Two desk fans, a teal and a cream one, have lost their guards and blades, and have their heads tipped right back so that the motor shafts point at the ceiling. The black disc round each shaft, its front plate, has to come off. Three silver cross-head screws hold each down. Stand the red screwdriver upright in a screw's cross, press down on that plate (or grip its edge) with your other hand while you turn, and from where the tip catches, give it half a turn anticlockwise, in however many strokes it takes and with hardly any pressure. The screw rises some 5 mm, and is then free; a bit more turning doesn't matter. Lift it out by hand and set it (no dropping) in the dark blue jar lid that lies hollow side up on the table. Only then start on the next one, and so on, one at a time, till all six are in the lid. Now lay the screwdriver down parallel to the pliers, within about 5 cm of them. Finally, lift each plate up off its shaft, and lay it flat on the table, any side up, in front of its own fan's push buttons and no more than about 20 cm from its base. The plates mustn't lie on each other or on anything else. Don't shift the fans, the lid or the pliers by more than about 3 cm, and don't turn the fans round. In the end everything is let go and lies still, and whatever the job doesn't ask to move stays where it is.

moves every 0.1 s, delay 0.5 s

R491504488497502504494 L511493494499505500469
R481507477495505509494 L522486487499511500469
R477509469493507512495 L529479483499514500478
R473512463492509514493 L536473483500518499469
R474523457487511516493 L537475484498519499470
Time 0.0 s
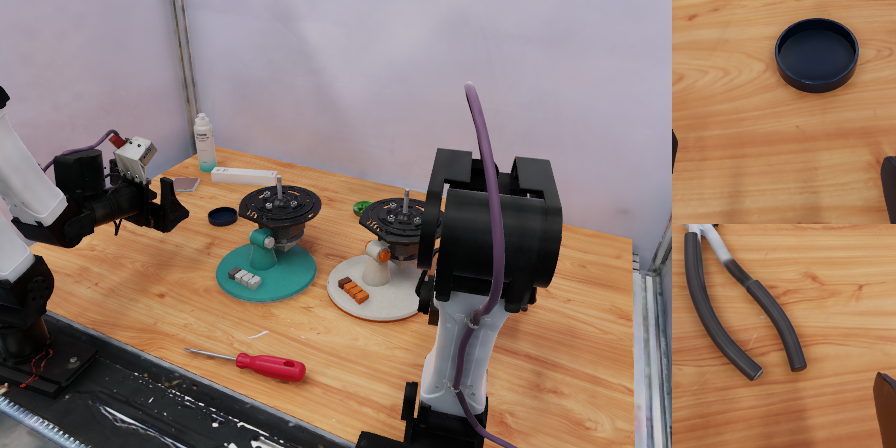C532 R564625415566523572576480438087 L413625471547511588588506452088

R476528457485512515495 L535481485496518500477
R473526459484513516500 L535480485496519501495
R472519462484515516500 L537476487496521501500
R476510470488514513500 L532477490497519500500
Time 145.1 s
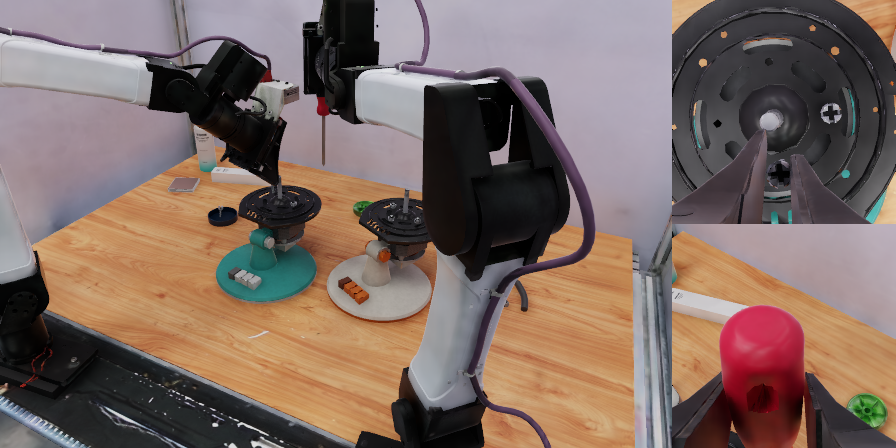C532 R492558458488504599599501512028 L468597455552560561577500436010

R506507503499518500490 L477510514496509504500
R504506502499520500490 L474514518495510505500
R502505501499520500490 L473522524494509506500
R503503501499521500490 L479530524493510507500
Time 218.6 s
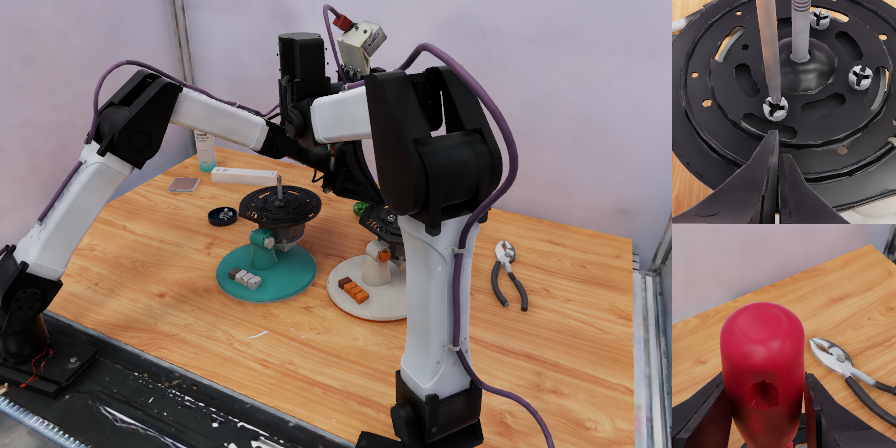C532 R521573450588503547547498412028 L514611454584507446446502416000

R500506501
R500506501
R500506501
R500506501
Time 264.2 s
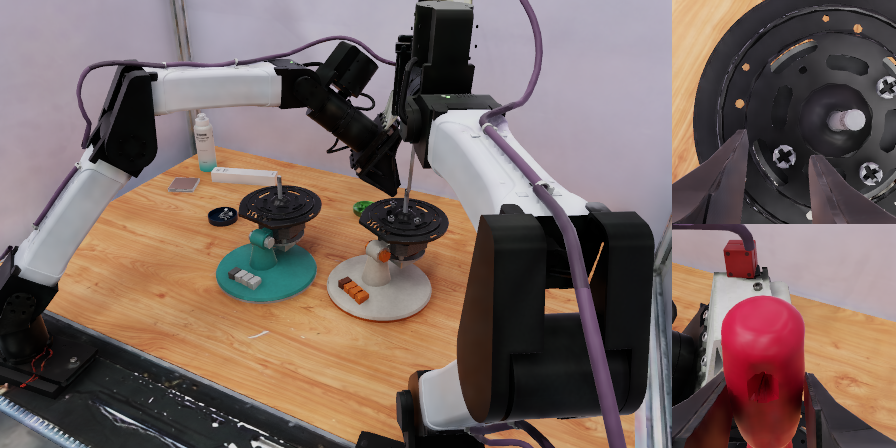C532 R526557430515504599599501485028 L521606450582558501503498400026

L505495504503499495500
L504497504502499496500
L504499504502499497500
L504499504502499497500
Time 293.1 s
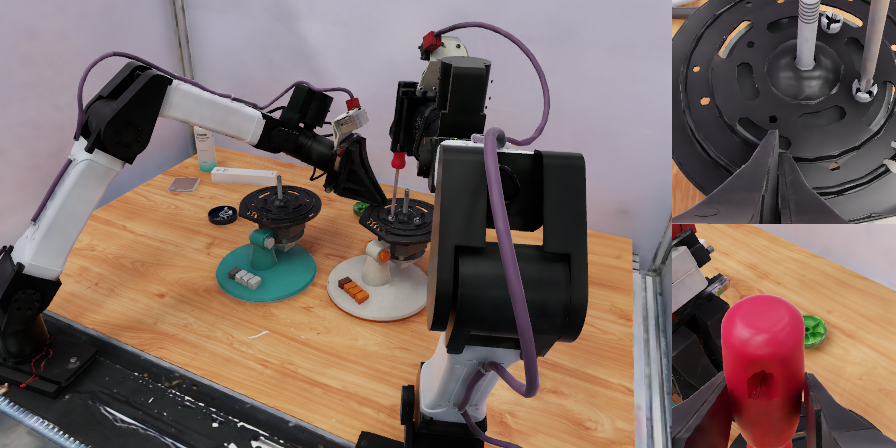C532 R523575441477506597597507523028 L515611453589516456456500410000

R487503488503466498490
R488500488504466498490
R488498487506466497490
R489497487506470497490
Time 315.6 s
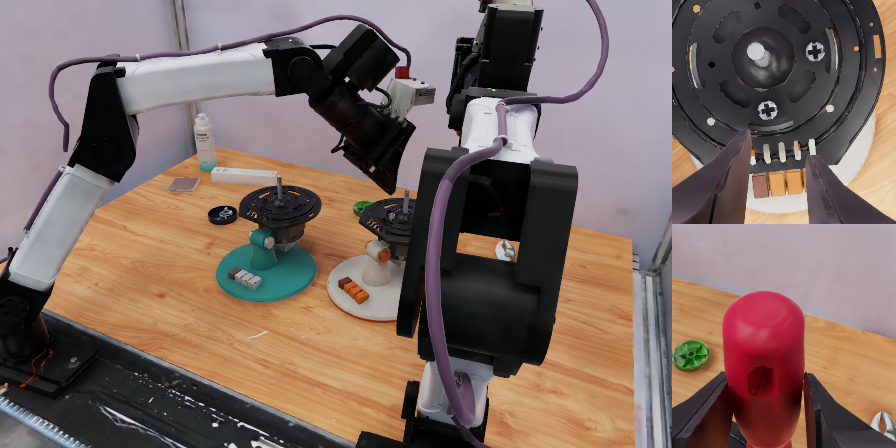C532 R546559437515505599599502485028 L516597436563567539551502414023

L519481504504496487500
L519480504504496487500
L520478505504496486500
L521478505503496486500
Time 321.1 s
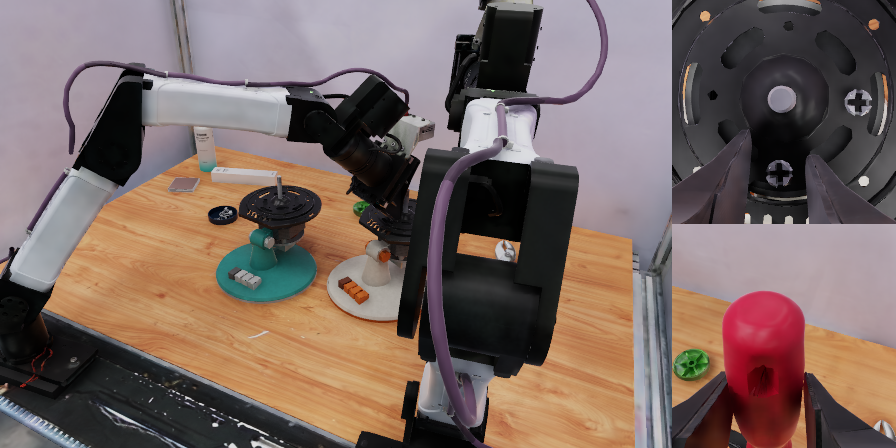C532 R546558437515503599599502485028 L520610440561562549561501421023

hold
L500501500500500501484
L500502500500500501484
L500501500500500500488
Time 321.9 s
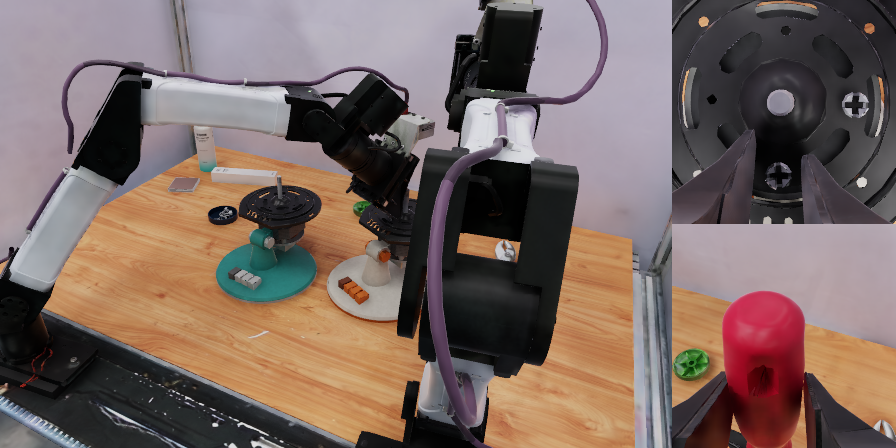C532 R546558437515504599599502485028 L520609440562562548561500420010

L500497500
L501495501
L501492501
L502489501500500499500
L502487501500500498500
L502490501
L502489501
L503486502501499498500
L503486502
L503486502501499497500
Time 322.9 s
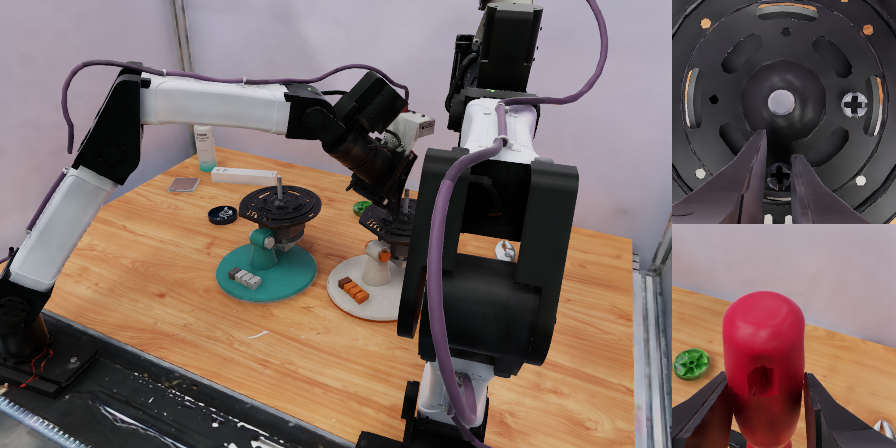C532 R546558437515504599599502485028 L520608440563562548560500420010

L504487502501499497500
L504487502501499497500
L504487502501499497500
L504489502501499497500
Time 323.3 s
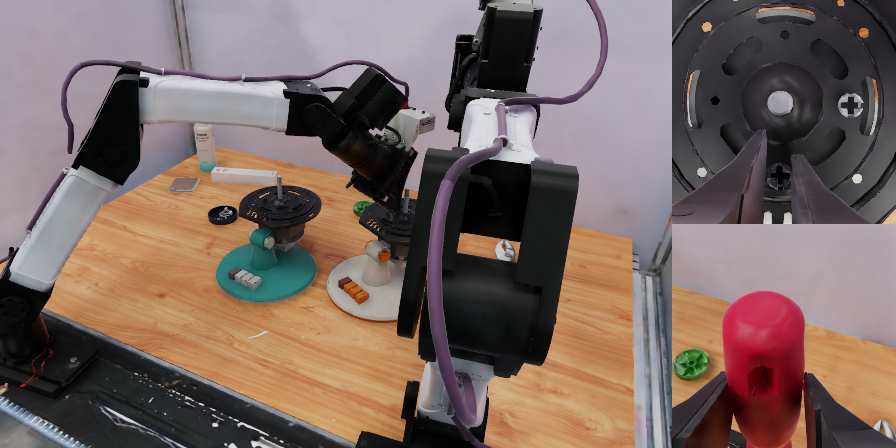C532 R546558437515504599599502485028 L520606440563561548560500420010

L502493502
L502494502
L502494501
L501495501
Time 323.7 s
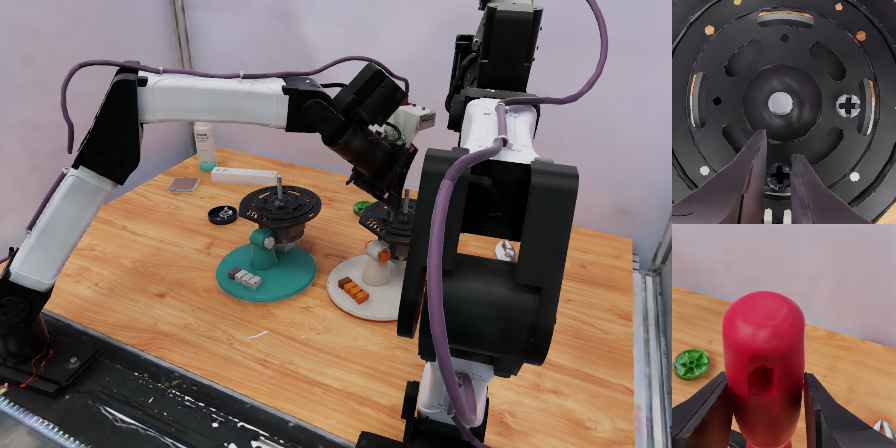C532 R546558437515504599599502485028 L521605440564560548560500420010

L500498501
hold
hold
L499491501499500502500
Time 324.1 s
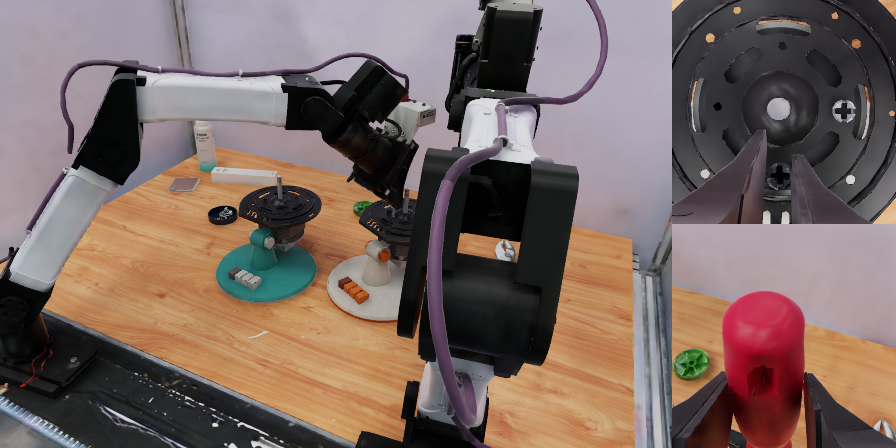C532 R546558437515504599599502485028 L521603440564559548560499420010

L499482501499500505500
R496499500500507500490 L500471501500500503500
R493499500500514500490 L497481500500500504500
R491499499500518500490 L478512505498500511500
R496499497500520500490 L466529511496500515500
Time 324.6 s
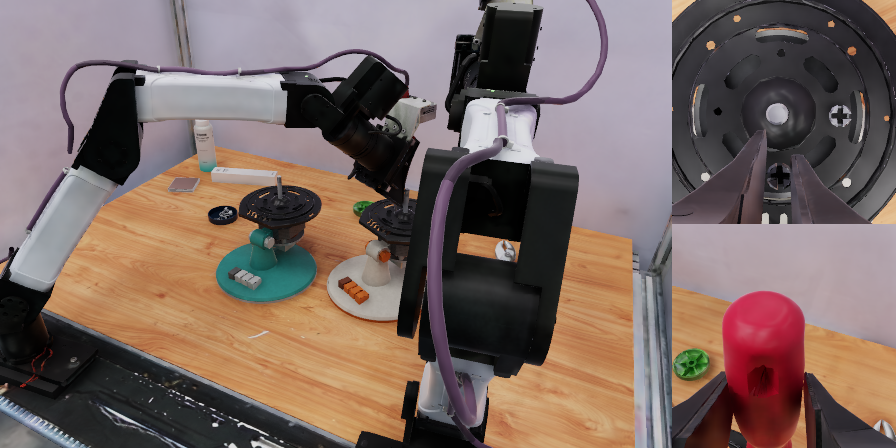C532 R546558437515504599599502485028 L521602440565559548560499420010

R505498494500523500490 L456532518495500515500
R510498493500520500490 L461517517496500510500
R508498493501519500490 L462500516497501505500
R507497494501519500490 L464495514497503503500
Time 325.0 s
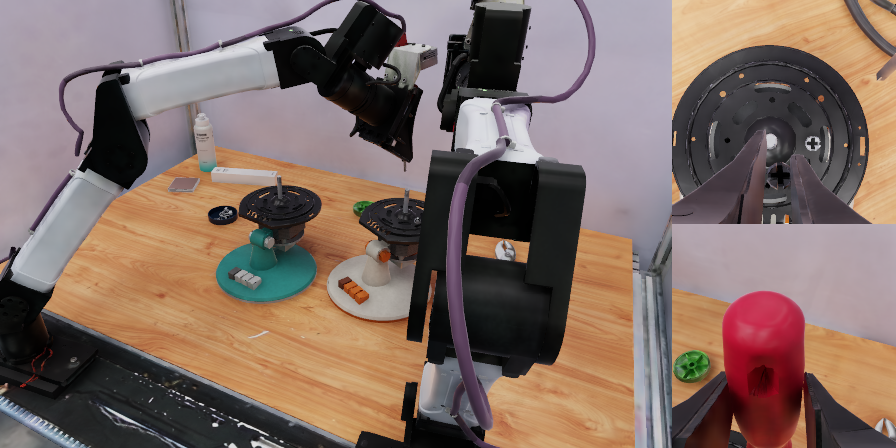C532 R541559438518504598598501482028 L522582441570551550560495420010

R503497495501520500490 L460502514496504505500
R503497497501516500490 L471507512497504505500
R504494497502517500490 L471511514496503505500
R505489496503518500490 L470516513496504506500
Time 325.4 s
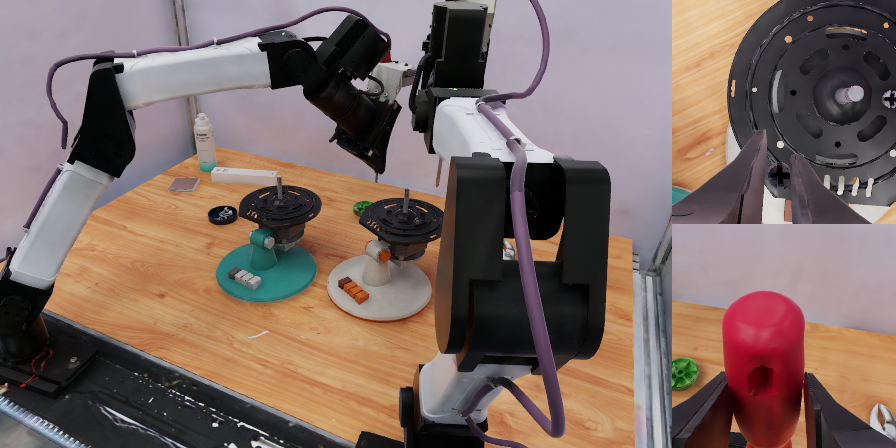C532 R539559438533504594594501467028 L511589448561560552564500423010

R501486495505520500490 L463520515494504507500
R501483496506516501490 L471515513496503505500
R503478496507517501490 L471514515496503505500
R504475495508518501490 L472517512495504505500
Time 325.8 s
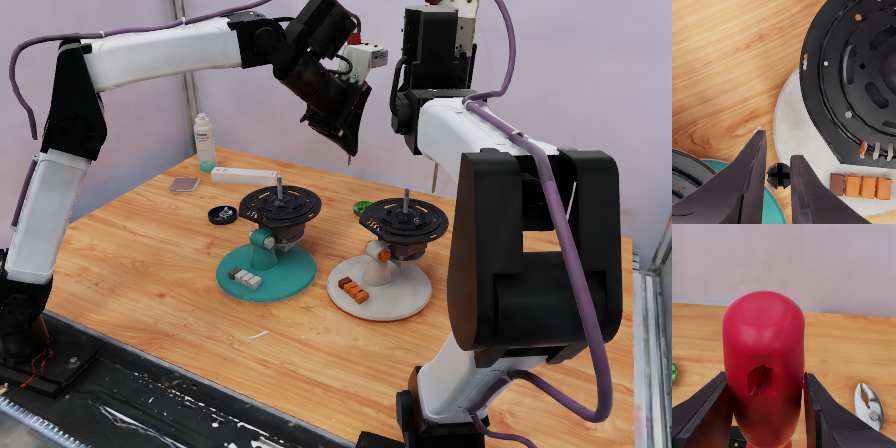C532 R538562438545507589589498455028 L500585454560561552565500424010

R501475495508519501490 L467523515494505506500
R500479496507515501490 L472522512494504506500
R501482495506516501490 L471522514494504506500
R501482494506517501490 L472522512494505506500
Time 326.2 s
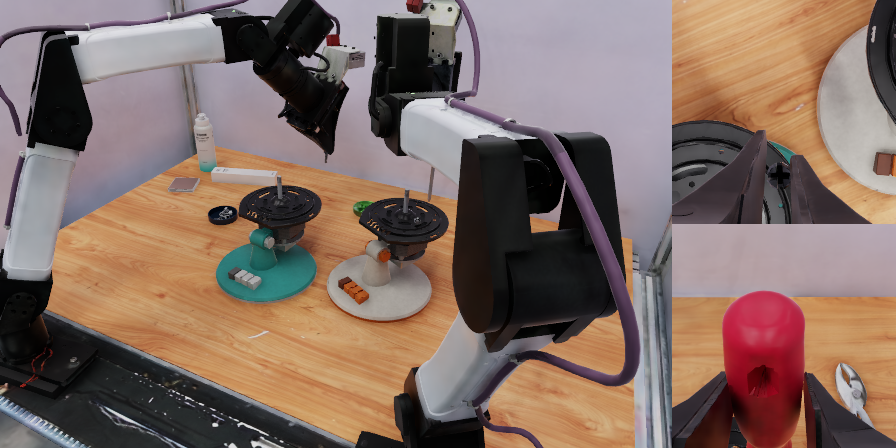C532 R536564438556508583583495444028 L490587461556565551566501425010

R498481494506519502490 L465526513493505507500
R498483494506515502490 L470523510493504506500
R499484493505516501490 L469523511493504506500
R500486492505517501490 L469523509492505506500
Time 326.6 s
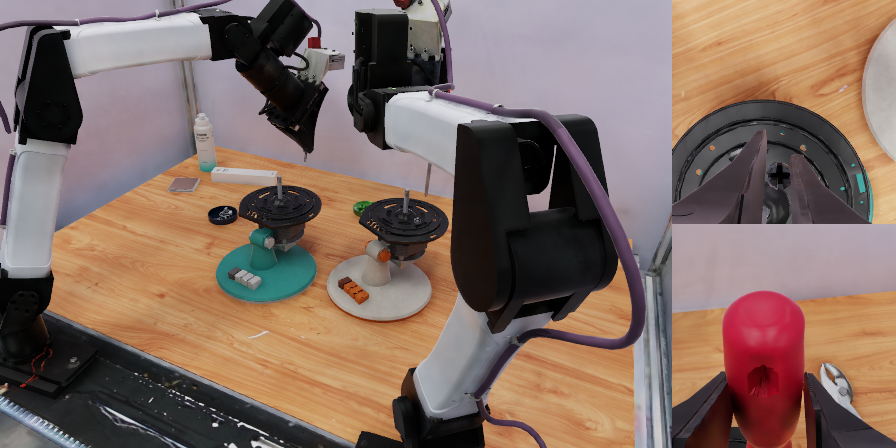C532 R534563438566506575575496434028 L482590467554568550567501426010

R497485493505519501490 L465527511491505507500
R497487494504515501490 L469526507492504506500
R500488493503511501490 L469527507492504506500
R503488493502507501490 L469529506491505507500
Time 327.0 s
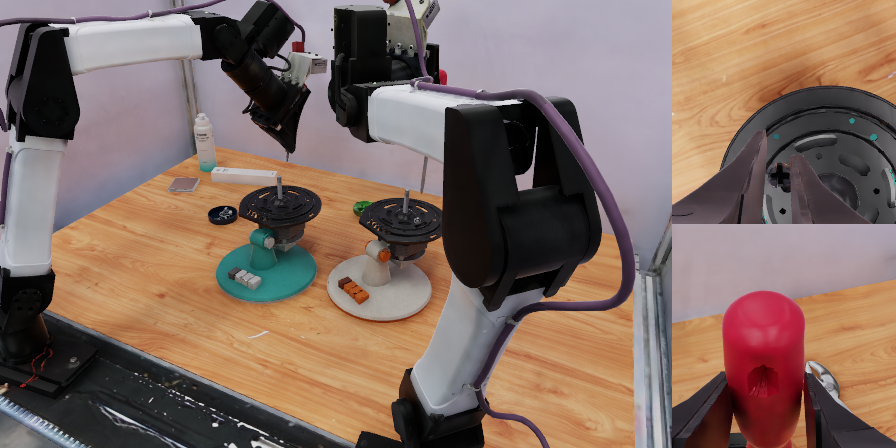C532 R533562438575505566566496425028 L473594474551571548567502426010

R503487494503505501490 L465528510491505507500
R501488496502503501490 L470526508491504506500
R500491496 L470531509490504506500
R500492497 L473535508489505506500
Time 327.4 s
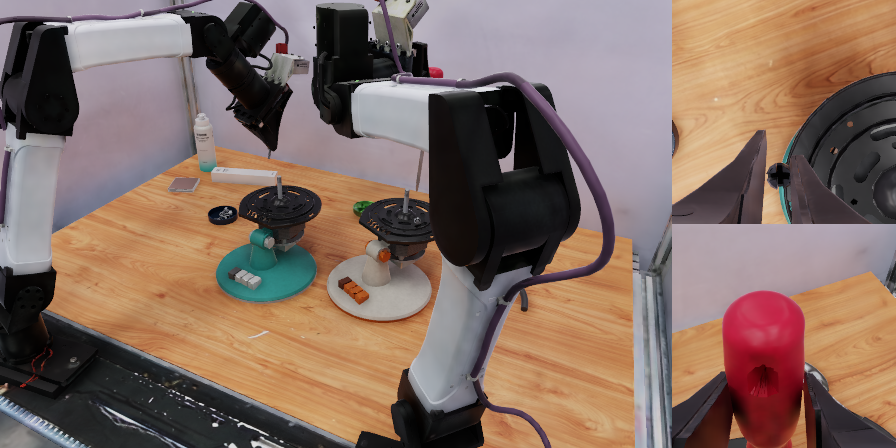C532 R531561438582503556557498418028 L464597481547575547568503427010

R499497498 L470540511488505507500
L467548514487504508500
R499502500 L468551514487504508500
L475548510488505507500
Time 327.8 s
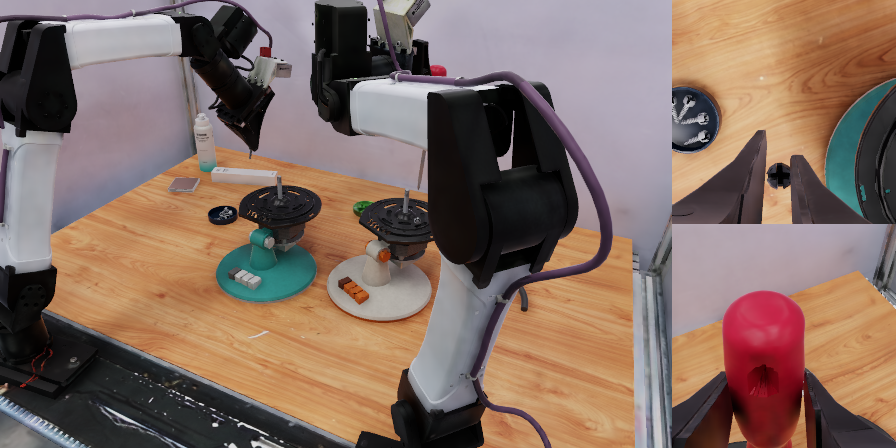C532 R532559437584502553553501416028 L454598487544577546569504427010

L480550508488505506500
L484551506489505505500
L486551504489504505500
L491543501490504503500
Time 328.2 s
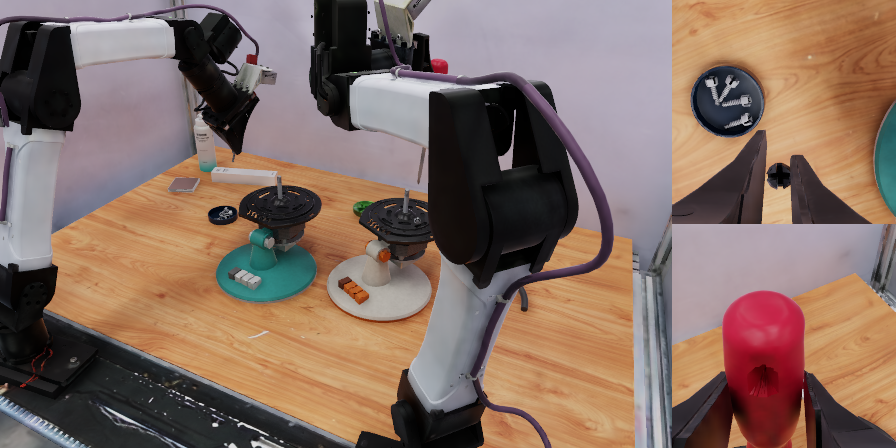C532 R531558436585502553553501415028 L444605494539581543569504428010

L493540500491504503500
L495538500492504502500
L495538500492503502500
L495538499492503502500
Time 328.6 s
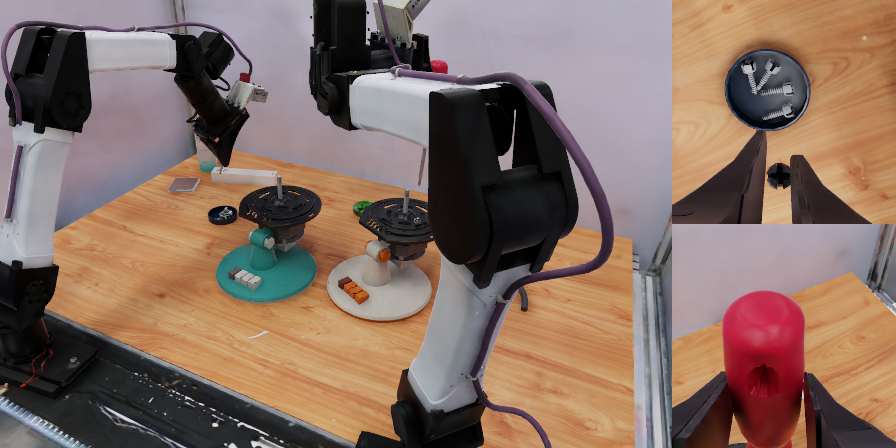C532 R531558436585503553553499415028 L437615498535586538568505427010

L495536498492502501500
L495534497492502501500
L495534496492502501500
L495535495491502502500
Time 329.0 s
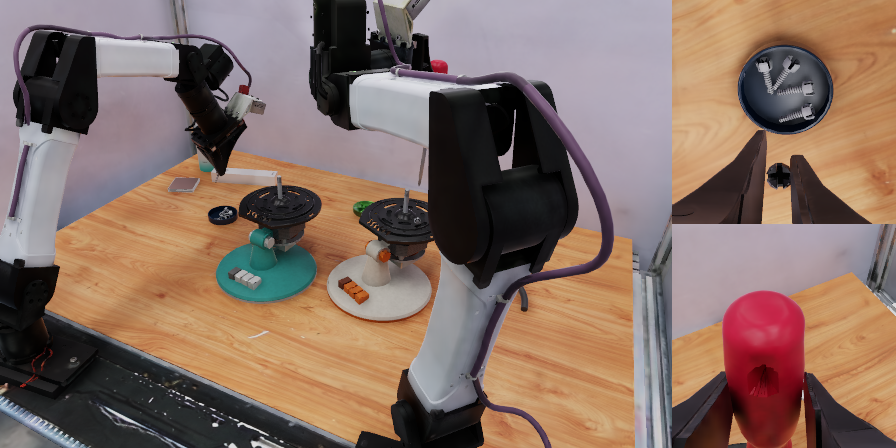C532 R531558436585503553553499415028 L435620500533587536568505427010

L495536494491503502500
L496534493491503502500
L497530493492502501500
L498527493492502501500
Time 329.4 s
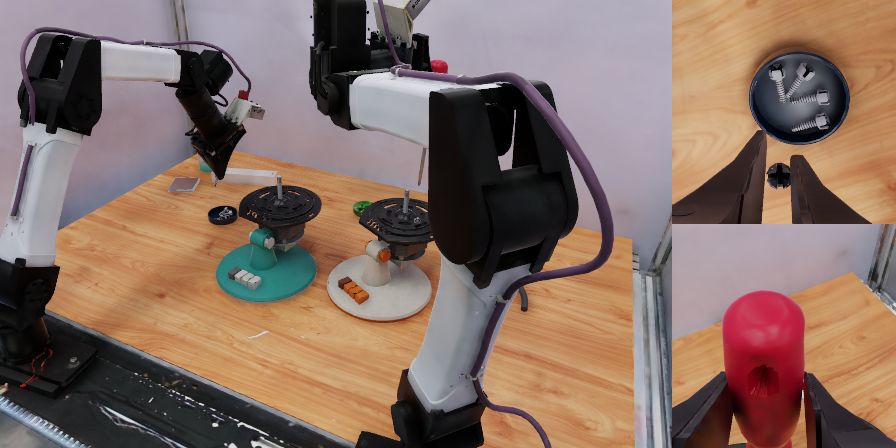C532 R531558436585503553553500415028 L434622502532588536568505427010

L498526493493502501500
L498526492492502501500
L498525492493502501500
L498525492492502501500
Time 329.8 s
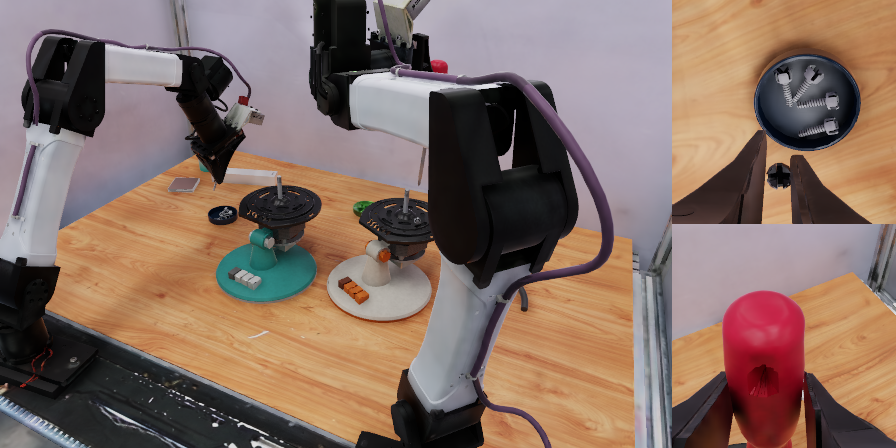C532 R531558436585503553553500415028 L433625502531588535568505426010

L498523492493502500500
L499517493494501500500
L500508493496501499500
L501500497
L501498497
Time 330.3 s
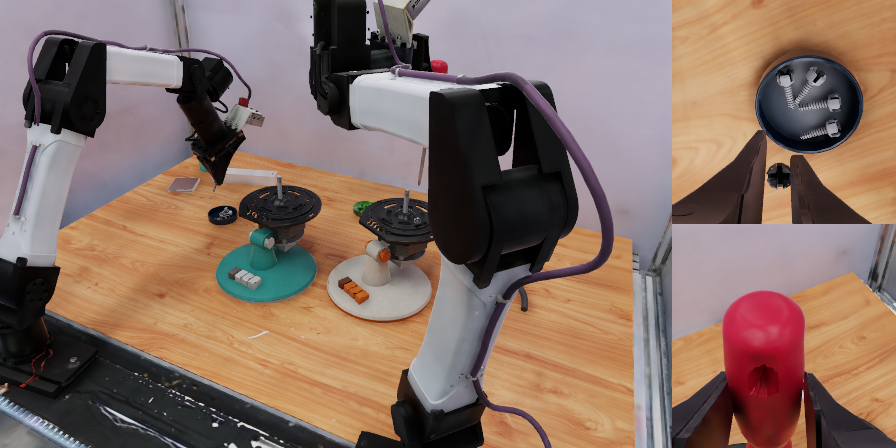C532 R531558436585503553553500415028 L433627503531589533567505426010

L500498498
L500498498
L499498498
L499498499
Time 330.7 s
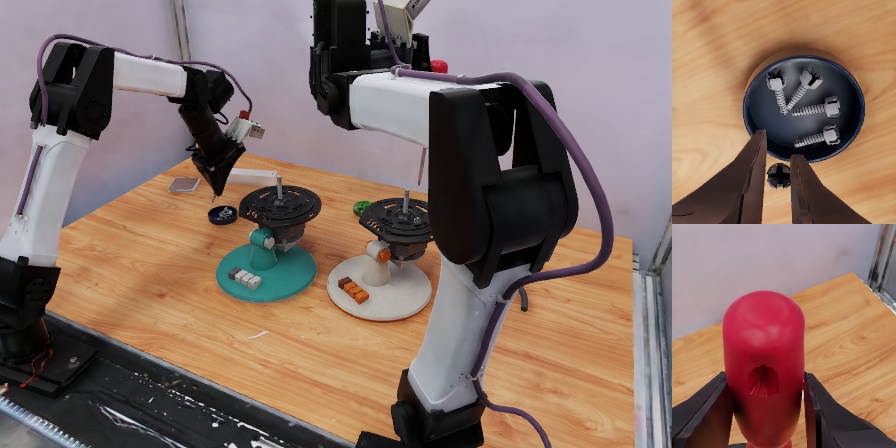C532 R531558436585503553553500415028 L433632501531591529566501425010

L499498499
L499498499
L500498500
L500498500
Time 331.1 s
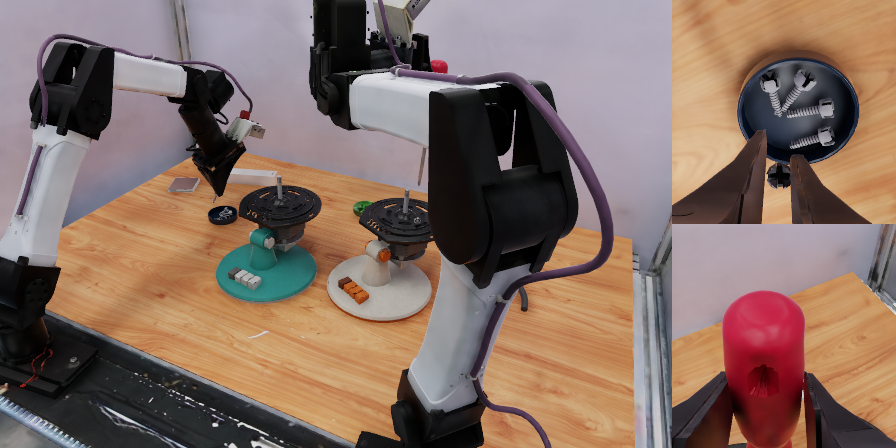C532 R531558436585503553553500415028 L433632501532591528566500425010

L500498501
L500498501
L500498501
L500498501
L500498501
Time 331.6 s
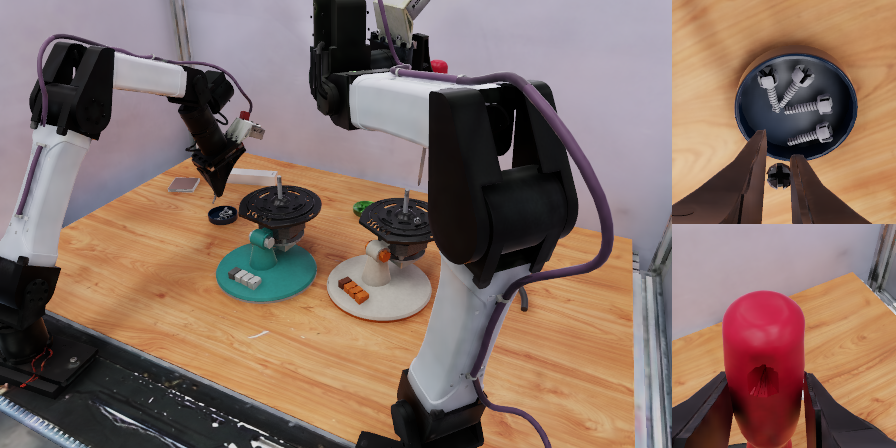C532 R531558436585503553553500415028 L433632501531591528566500425010

L500498501
R501509500500499500490 L499498501501493500500
R501517501500497500490 L498498502501487500500
R501527501 L496498503501481501500
R502535500 L496496505502477501500
R503535498 L498496507504481500500
R503532498 L500497506504487500500
R503523497 L501500506504492500500
R503514498 L503500507505495499500
R503508498 L503505507505497499500
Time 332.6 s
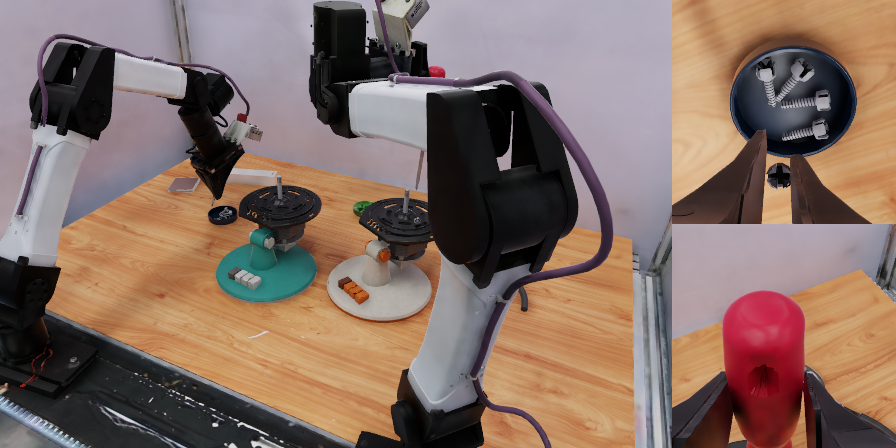C532 R531563437584503555555499416028 L432633500527592529574499433010

R503507498 L503509506504498500500
R503508498 L503508507505498500500
R503509497 L504507508505498499500
R502508497 L503508507504498500500
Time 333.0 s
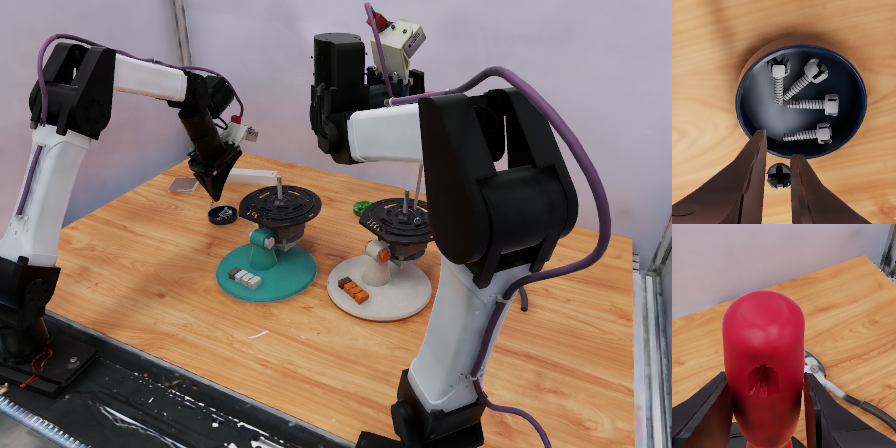C532 R531570437583503555555500417028 L431635500524592531580499440010

R502504498 L503506506504498500500
R502500498 L504503507504498500508
R501498499 L503502505503498500508
R501498498 L503500505503498500507
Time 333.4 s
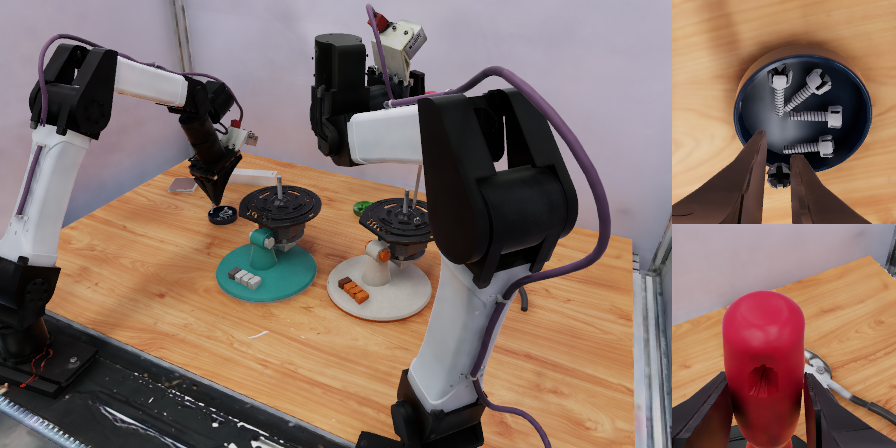C532 R531570437583502555555501417028 L431638500524592531580499440010

R501498498 L503498505503498500500
R501498498 L503490505502498500500
R501498499 L503482505502498500500
R501498499 L503467505502498500500
